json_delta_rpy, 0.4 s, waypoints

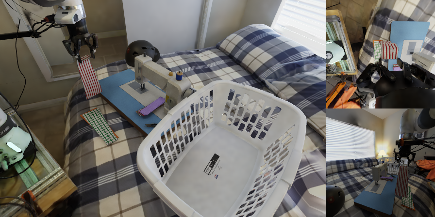R 413 8 344, -2 -1 -100, 100 -6 -2, 57. Camera 91 -713 732, 55 45 -70, 65 -76 2

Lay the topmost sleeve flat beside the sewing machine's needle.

{"arm": {"position": {"x": 124.4, "y": 125.4, "z": -3.1}, "rotation": {"roll": 3.0, "pitch": 2.2, "yaw": 0.0}, "grip": 0.54}}
